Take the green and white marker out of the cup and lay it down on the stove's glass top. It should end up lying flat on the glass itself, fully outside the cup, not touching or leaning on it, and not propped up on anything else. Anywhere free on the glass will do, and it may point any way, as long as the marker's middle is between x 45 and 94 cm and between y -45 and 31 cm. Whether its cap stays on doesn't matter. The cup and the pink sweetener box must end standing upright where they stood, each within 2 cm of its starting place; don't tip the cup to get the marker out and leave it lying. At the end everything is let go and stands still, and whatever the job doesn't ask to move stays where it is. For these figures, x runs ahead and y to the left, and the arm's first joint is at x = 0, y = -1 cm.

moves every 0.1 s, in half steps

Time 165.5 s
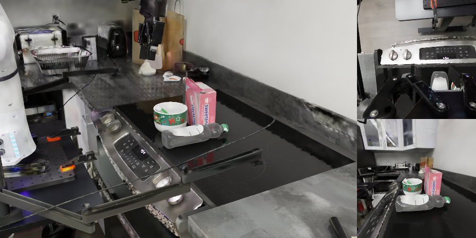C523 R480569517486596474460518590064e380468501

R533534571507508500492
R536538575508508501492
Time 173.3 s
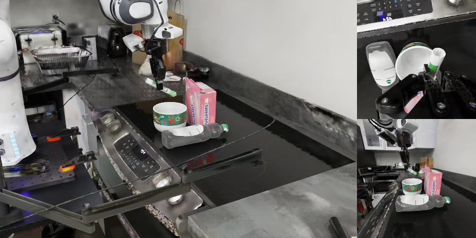C523 R486606568505600502470500596018e401472515

R506502501
R506502501
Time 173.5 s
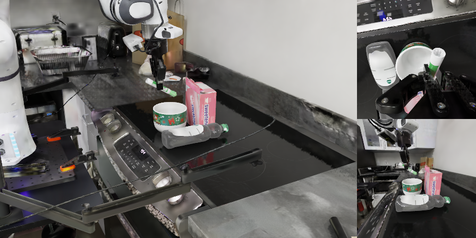C523 R486606568505600502471500596018e401472515

R506502501
R505502504
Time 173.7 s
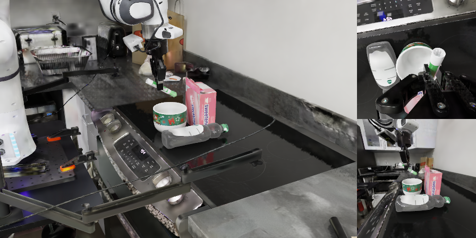C523 R486606568505600502471500596018e402472515

R505500504
R502500503
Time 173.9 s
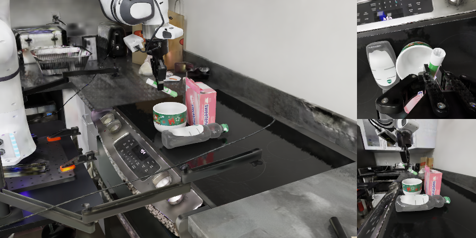C523 R487606568505600502471500596018e402472516

hold
hold
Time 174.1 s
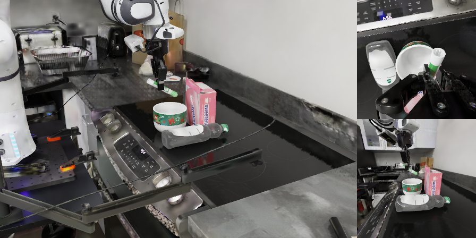C523 R487606568505600502471500596018e402472516

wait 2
R492504529500508490490
R485508556501516482490
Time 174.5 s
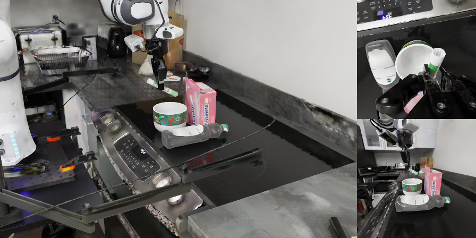C523 R487606570507600501472501596018e402472516

R479512573502520479490
R468524581502522476490
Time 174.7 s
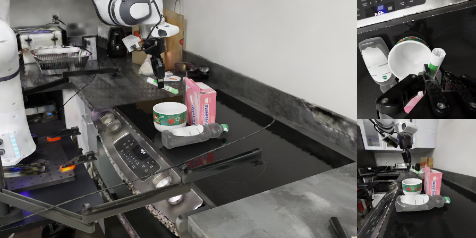C523 R487607576514599500477503597018e402473518

R467532582502524473490
R469536573504524475490
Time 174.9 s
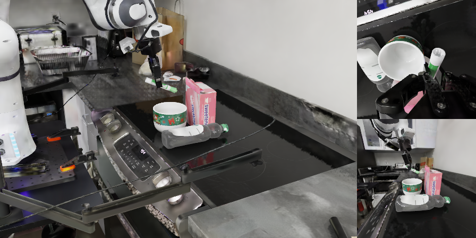C523 R485608582521598499482505598018e403474520

R470546570506526475490
R475552566506528475490
